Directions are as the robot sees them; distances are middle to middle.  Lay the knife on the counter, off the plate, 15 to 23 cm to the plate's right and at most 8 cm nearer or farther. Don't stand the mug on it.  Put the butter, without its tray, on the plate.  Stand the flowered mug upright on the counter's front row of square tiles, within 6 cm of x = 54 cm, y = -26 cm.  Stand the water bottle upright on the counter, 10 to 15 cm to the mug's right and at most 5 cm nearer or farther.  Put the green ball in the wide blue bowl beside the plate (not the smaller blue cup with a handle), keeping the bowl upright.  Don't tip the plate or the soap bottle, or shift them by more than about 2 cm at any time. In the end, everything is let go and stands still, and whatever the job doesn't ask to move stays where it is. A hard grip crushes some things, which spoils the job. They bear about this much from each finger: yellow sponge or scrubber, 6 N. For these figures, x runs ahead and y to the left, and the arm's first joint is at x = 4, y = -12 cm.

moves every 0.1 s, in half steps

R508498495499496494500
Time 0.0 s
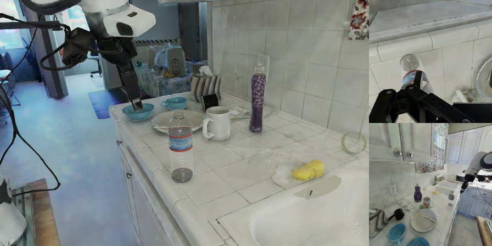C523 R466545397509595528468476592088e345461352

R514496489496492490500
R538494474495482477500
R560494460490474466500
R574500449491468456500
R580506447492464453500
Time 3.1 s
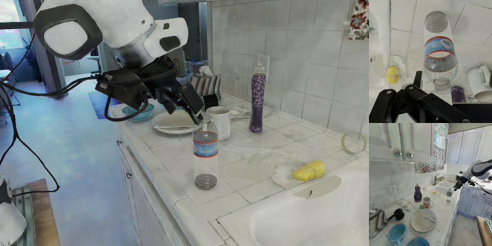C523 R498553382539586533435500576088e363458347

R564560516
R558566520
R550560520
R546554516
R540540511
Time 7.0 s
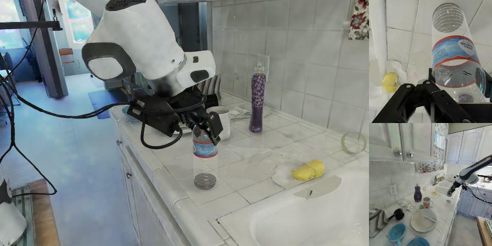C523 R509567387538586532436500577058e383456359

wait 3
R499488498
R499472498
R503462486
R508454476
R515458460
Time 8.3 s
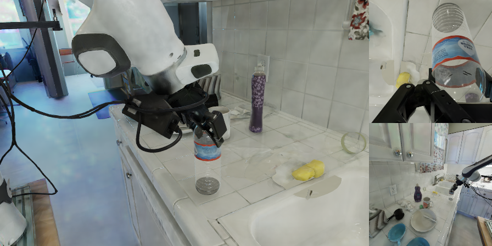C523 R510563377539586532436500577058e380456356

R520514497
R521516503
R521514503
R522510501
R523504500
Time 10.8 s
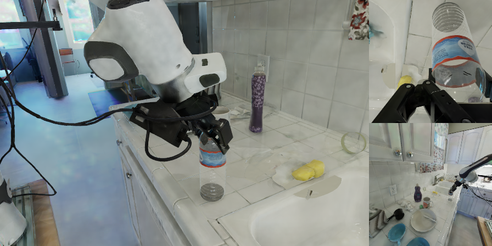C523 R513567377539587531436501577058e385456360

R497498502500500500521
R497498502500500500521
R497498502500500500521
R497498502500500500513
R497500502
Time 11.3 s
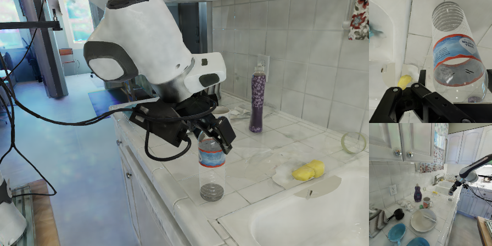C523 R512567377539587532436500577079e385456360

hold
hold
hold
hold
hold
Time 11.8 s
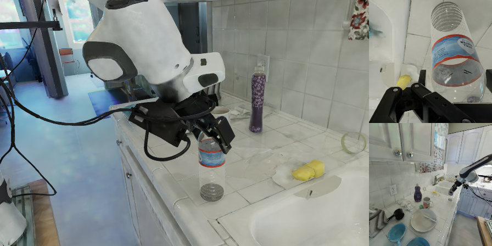C523 R512567377539587532436501577079e385456360

hold
hold
hold
hold
R494486494
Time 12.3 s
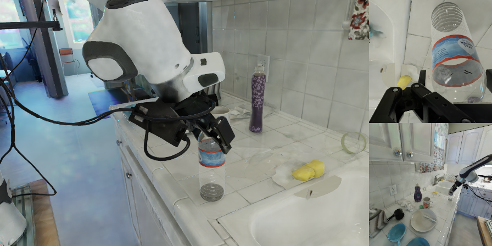C523 R512567377539587531436501577079e384456359

R489474490
R474442481
R460418473
R454406479
R449404487505500504500
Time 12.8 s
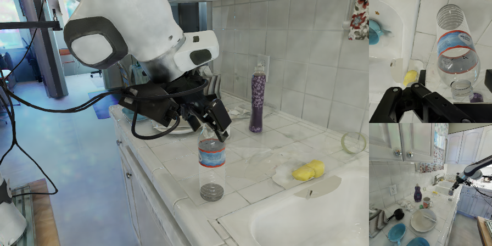C523 R509556372540587528437503578079e375456354

R456414520503502505500
R464426551498504508500
R478450596496506512500
R489470630491508515500
R504498649489510516500
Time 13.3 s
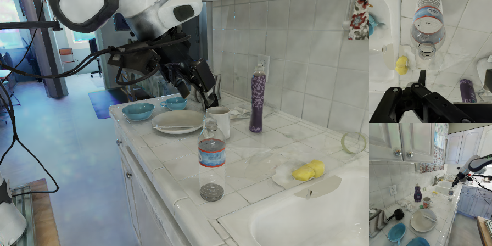C523 R504542387540588527440503580079e366457353

R514518654487512517500
R526538651487512520500
R535552650487512520500
R542560653488510519500
R544566657488510519500
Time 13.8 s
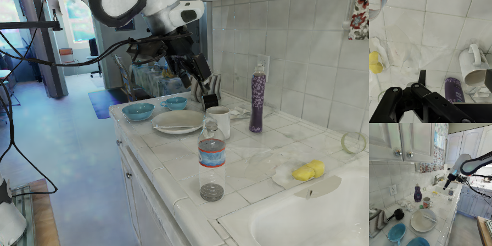C523 R506546417535592520444503583079e376455366

R547568657490508518500
R547570657490508518500
R547572657492508517500
R546574660493508519500
R543572648495506518500
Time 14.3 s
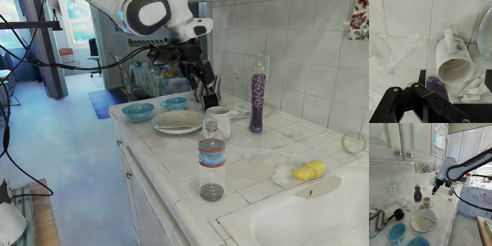C523 R511556445530594515448503585079e392458383

R541570637495506518500
R536564610496506517500
R529558588498504515500
R522544557499504513500
R512530535500502512500
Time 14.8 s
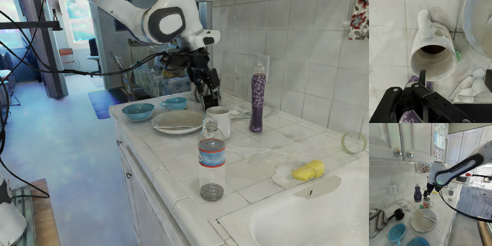C523 R516564461527596513449503586079e402464395

R504520521500502512500
R498514515502502511500
R494512513501502509500
R493514511501500509500
R496514509500500507500
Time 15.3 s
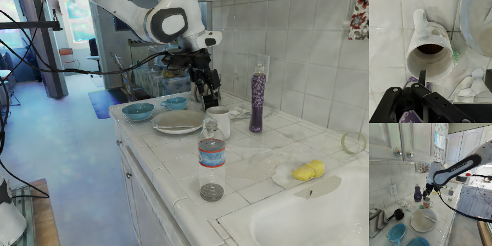C523 R516565463524596513451501587079e404465396

R500512507
R503508505
R503504501
hold
hold
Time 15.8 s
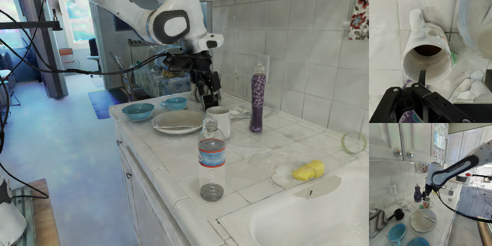C523 R516566464523597513450500587079e405466398

R498496497
R497498499
R497498499
R497498499
R497498499
R496498498
R496498498
R499514498500500500467
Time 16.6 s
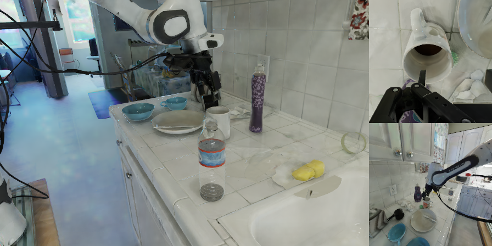C523 R517566464523597513450500587077e405466398

R501530497500500500467
R504552500500500500471
R508568502500500500480
R516570507502500499490
R520566506
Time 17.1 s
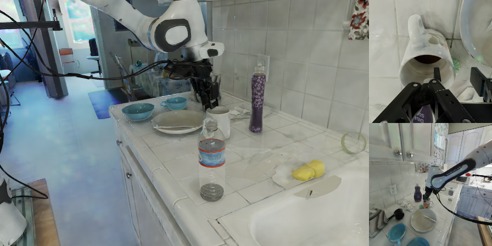C523 R516574464521597512450500587045e407468400

R520554506
R520540506
R519528507
R519520507
R518514505
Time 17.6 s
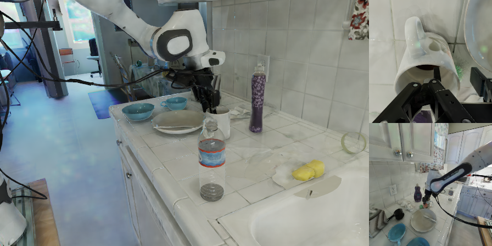C523 R517580464520597512450500587045e409470402

R518512505
R518510505
R516508507
R516508507
R516508507
R513508506
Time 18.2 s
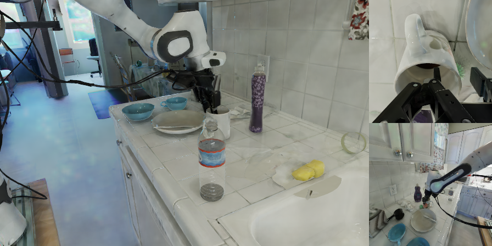C523 R518580464522597512450500587045e410471402

R509506504
R505504504
hold
hold
hold
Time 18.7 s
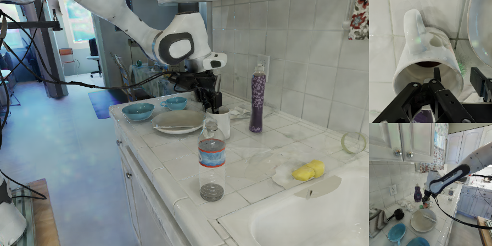C523 R519581465522597513450500587045e411472403

hold
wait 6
R498498497500500500460
R498498497500500500460
R498498497500500500460
R498498497500500500469
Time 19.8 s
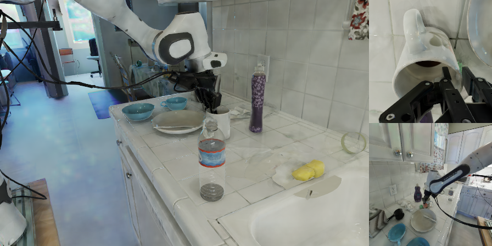C523 R519581465522597513450500587018e411472403

R498498497500500500478
R498498497500500500488
R498500497500500500493
R498500497500500500493
R498500497500500500493
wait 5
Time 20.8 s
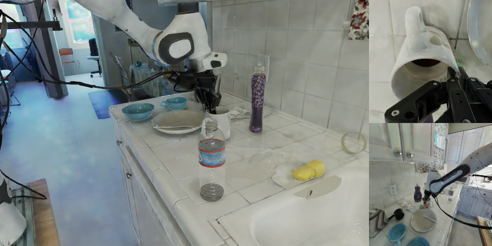C523 R519581465522597513450500587008e411472402

hold
hold
hold
R500482500
R501466502
R496456490500502500493
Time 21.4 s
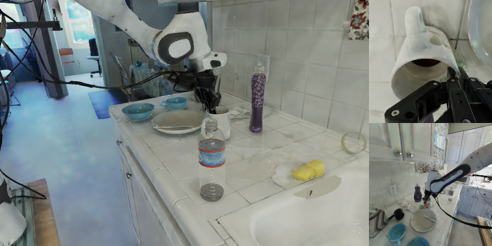C523 R519580464522597513450500587008e410471401

R489446479498504501493
R473444446498508501493
R458444418498512501493
R442448385497518499493
R429450365497520499493
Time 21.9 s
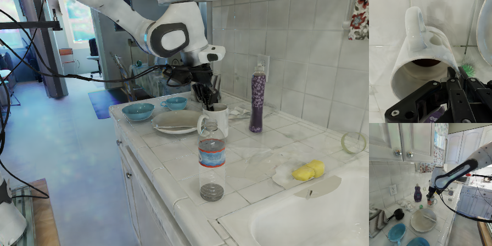C523 R515574452522597512455499589008e404465394

R423460355497522499493
R421468351498522497493
R425484361500522496493
R431494371500522496493
R442500392500520496493
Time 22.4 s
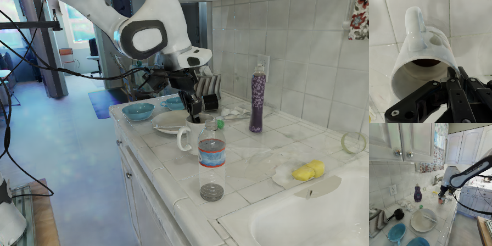C523 R502573424522597509466499594008e391457379

R455502410500518496493
R470502434500514493493
R481504448500512493493
R495506470499508494493
R505510485499506494493
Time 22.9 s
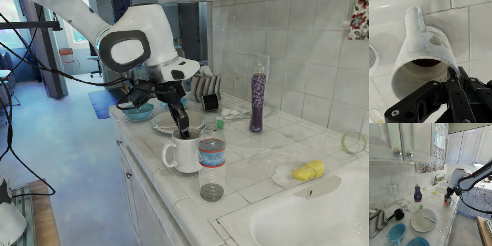C523 R494578413522597508472498596008e385455373

R514508496499506494493
R519506500497504492493
R522504501497504495493
R524504501497504495493
R527502502497504495493
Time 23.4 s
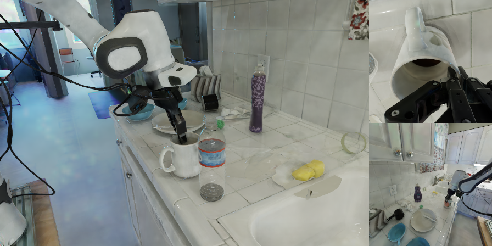C523 R493580412522597508472498596008e385456373

R527500502497504495493
R525498503497504495493
R525494503497504495493
R525492503499504494493
R525492503497504495493
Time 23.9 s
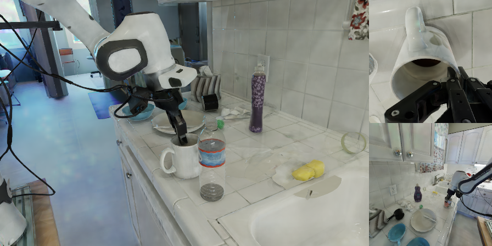C523 R493581412523597508472499596008e386456374

R525492503497504495493
R523492502498504497493
R520494502
R515494502
R510498501
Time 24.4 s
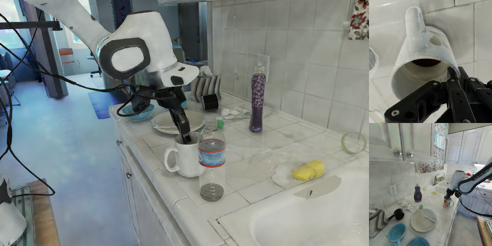C523 R496580412525597507474500597008e387456374

R504500500
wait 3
R497498499
R497498499
R497498499
R497498499
R497498499
R497498499
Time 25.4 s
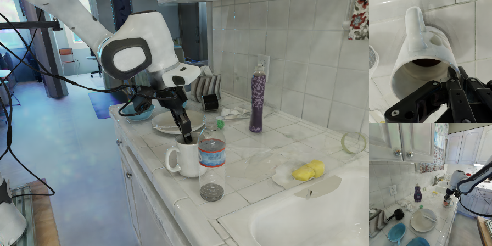C523 R497581412525597507474500597008e388456375

R497498499500500500538
R497498499500500500538
R496498500500500500535
R492502498498500501526
R492506498498500501517
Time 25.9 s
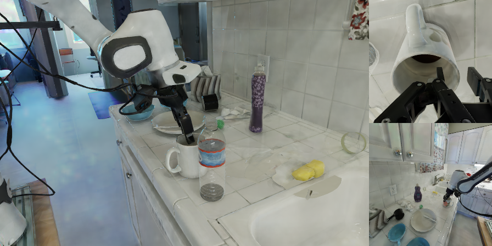C523 R497580413526596507474500597042e387456375

R492508498499500503508
R492506498
R493506500
R496504500
R496504500
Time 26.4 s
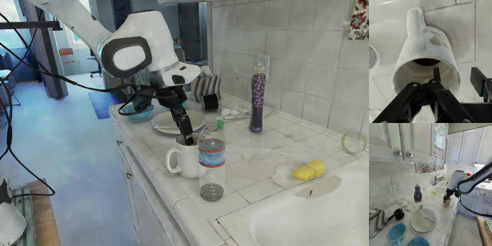C523 R496580412525597506474501597046e387456375

hold
hold
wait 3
R498484501
R493470500
R487448499
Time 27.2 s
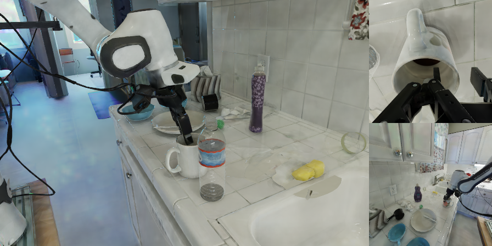C523 R496579412525597507474500597046e386456374

R481430496
R479434511498500504500
R481444526496498505500
R480462562493496511500
R481476594490496518500
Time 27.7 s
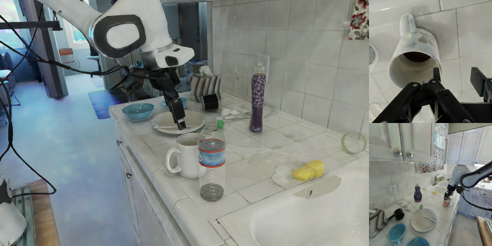C523 R491569417520598507473498596046e380455370

R481490628488496522500
R483500650487496525500
R488520661488496526500
R492536663488496529500
R495546661488496529500
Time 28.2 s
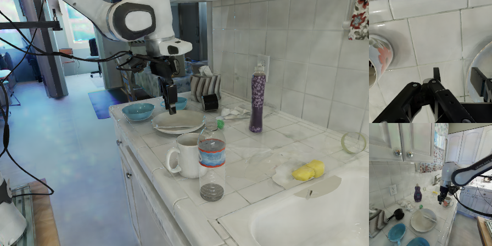C523 R483568442506600502469500595046e387457381

R499552661488496529500
R501552648489496528500
R502548635490498525500
R506544607492498521500
R508540585495500518500
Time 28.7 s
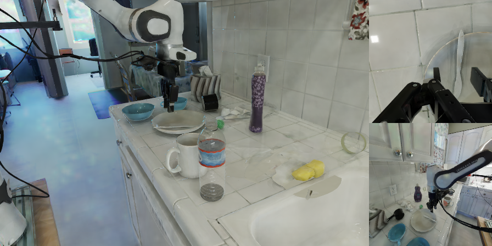C523 R480575465491600497465500594046e399463397

R510530557496500512500
R511520536497502507500
R509512522
R506506517
R504504514
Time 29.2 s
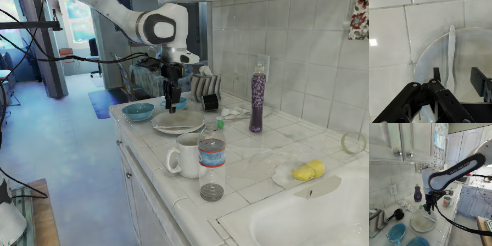C523 R480577469488599495465500594046e403467401

R504506514
R503508512
R504508510
R501506506
hold
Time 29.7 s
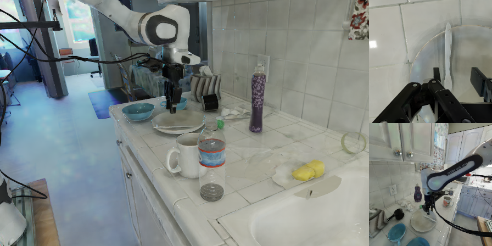C523 R481579471487599495466500594046e404468403

hold
R499496498
R498496497
R498498497
R498498497
R498498497
R498498497
R498498497
R498498497
R497516495500500500491
R493534493500502500491
R490558492500502500494
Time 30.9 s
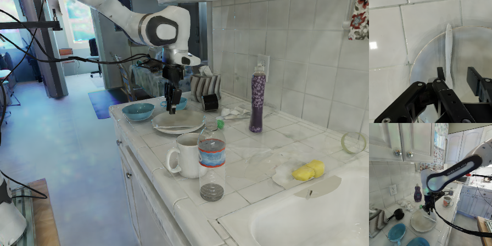C523 R480580471486599495466500594037e404469403

R490576495
R494580499
R497576502
R499562503
R500548504
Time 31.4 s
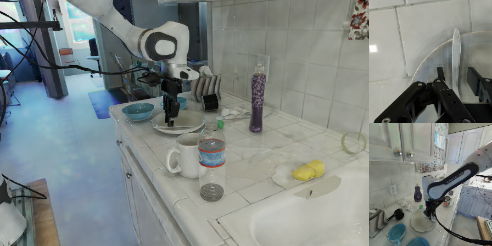C523 R478591469485599494467501595037e406470405

R501536506
R503528508
R503520508
R503516508
R504514507
